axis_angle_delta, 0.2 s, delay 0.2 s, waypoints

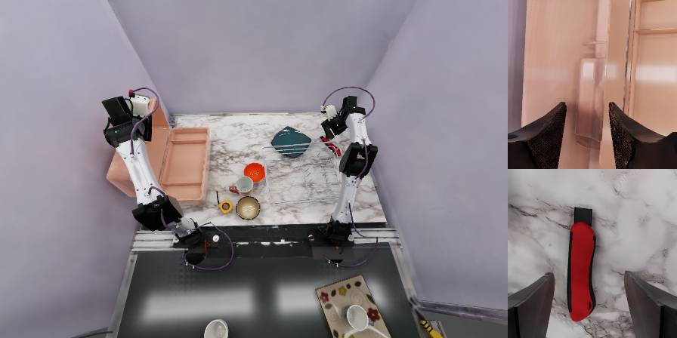R 539 -388 85, 43 18 -88, 59 -80 12, 64. L 348 486 339, 73 29 -61, 8 -93 -35, 42. Camera -167 41 950, 49 0 -87, -1 -100 0

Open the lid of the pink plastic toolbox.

right rotation: 0.39 -0.86 -0.34 0.6; gripper: 6.3
left position: 0.4 -0.1 -0.7; rotation: 0.49 0.70 -0.52 1.0; gripper: 4.3
